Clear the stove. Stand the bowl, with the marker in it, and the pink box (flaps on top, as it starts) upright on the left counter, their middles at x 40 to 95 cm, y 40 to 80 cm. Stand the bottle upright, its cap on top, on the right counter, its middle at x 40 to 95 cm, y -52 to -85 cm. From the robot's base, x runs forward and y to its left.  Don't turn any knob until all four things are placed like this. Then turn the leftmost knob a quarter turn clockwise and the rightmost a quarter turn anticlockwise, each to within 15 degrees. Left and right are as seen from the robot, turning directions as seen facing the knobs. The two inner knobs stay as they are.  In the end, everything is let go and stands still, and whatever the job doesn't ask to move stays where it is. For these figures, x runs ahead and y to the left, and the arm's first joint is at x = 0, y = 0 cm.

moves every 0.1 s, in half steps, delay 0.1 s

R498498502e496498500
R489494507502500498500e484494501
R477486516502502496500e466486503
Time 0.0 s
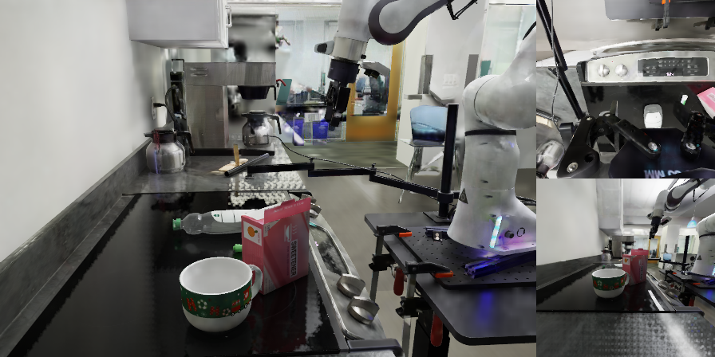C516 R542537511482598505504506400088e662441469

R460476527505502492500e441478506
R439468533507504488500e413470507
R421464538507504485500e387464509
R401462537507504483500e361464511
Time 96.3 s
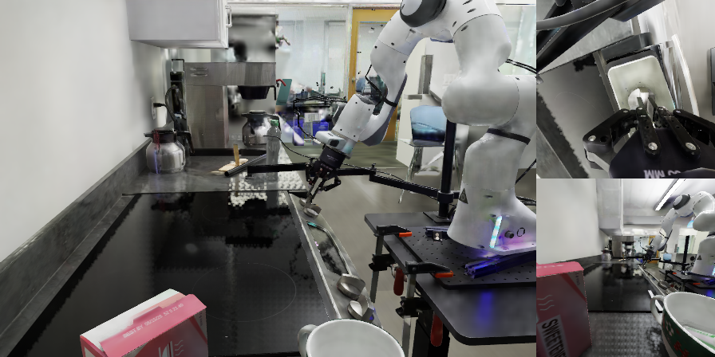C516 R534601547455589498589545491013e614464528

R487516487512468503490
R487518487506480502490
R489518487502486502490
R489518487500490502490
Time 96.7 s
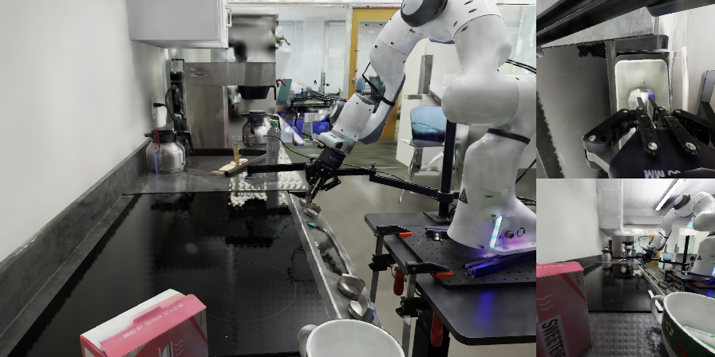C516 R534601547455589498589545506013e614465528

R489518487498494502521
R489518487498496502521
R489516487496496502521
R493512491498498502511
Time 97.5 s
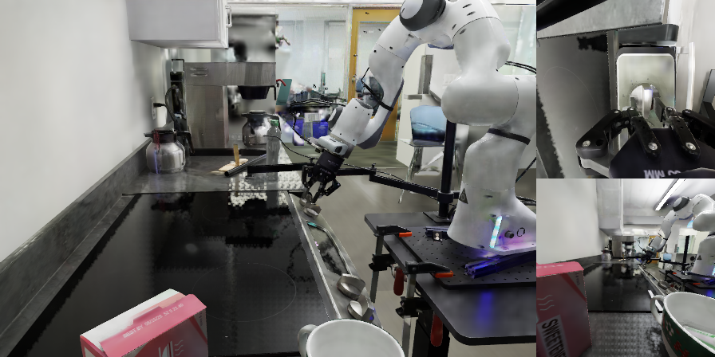C516 R532602545453588495588547508037e615466529

R539392491502502496540
R541388483504502496540
R533408484504504496532
R529434486502506496522
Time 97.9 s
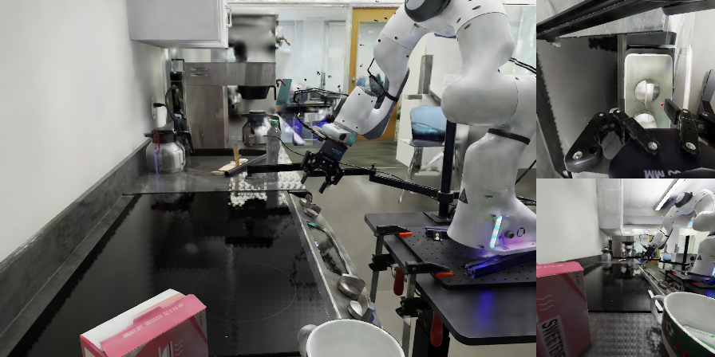C516 R534591545453588495587548510076e616460525

R525458488500506496512
R521472486498506496500
R519476487496506498500
R519476489496506498500
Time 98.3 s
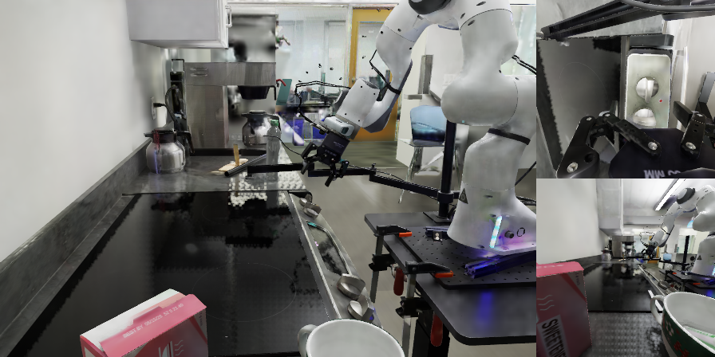C516 R536588544453588495588547510089e617456521

R517476493498506498500
R512480499
R508484503
R504490502
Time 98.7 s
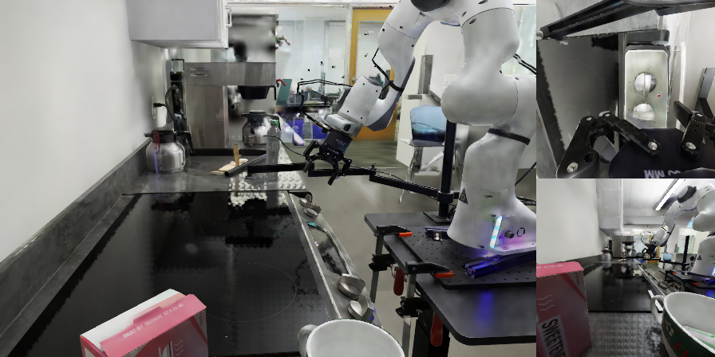C516 R538586543454589496588546508089e617455519

hold
R498504500
R496506500
R496508500
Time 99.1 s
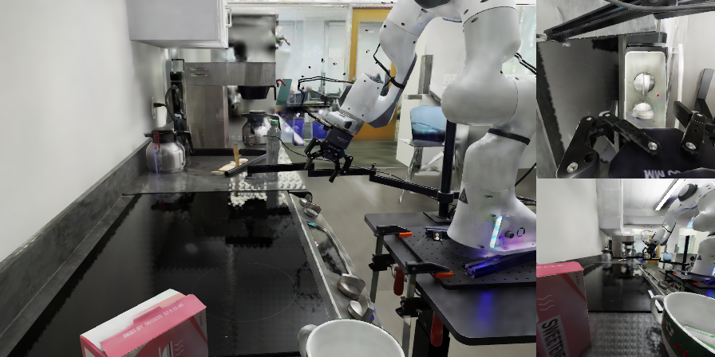C516 R538585544454589497589546508089e617453517

R494506500
R494506500
R494506500
R494506500
R494506500
R496504502
R496502504
R496500506
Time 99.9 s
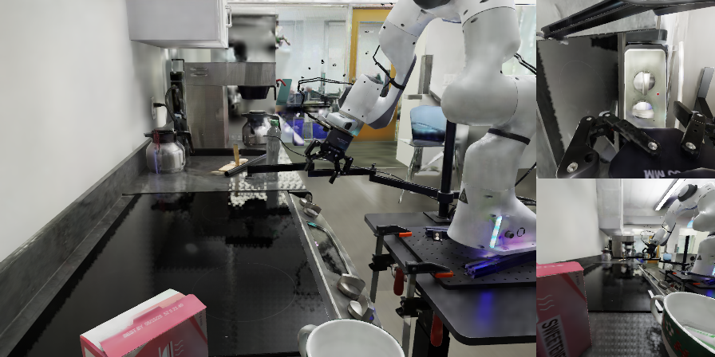C516 R538586543454589496589546507089e617454518

R496500506
R498500506
hold
hold
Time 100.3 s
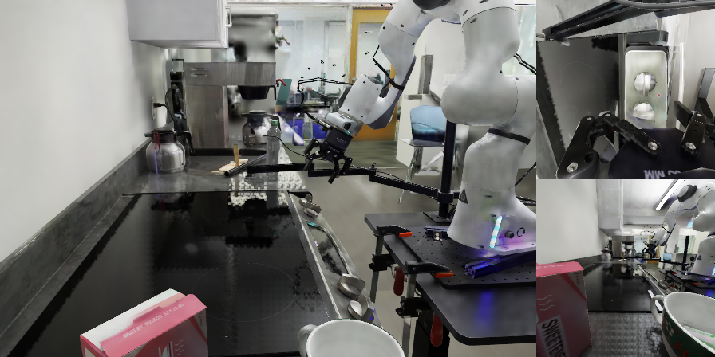C516 R538585544454589496588546507089e617454518

hold
hold
hold
hold
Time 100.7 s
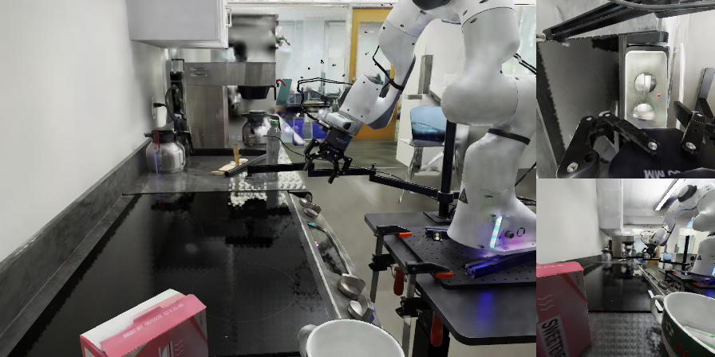C516 R537585544454589496588546507089e617454518

hold
hold
hold
hold
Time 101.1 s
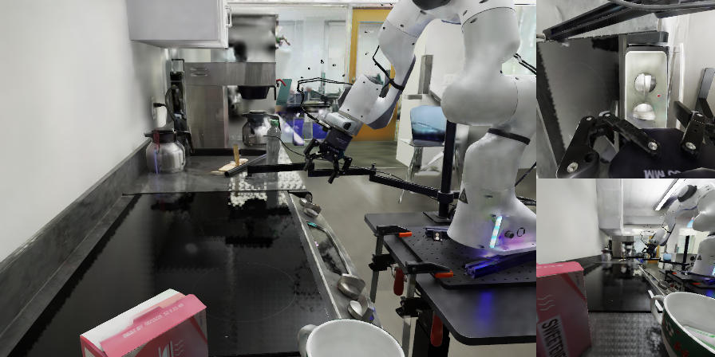C516 R538585544454589496588546507089e617454518

hold
hold
hold
hold
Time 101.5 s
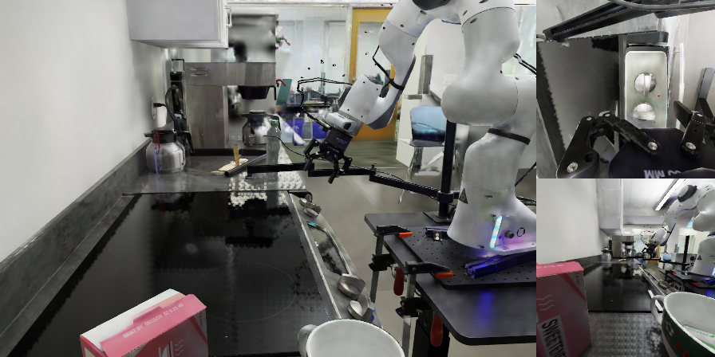C516 R538585544454589496588546508089e617454518

done
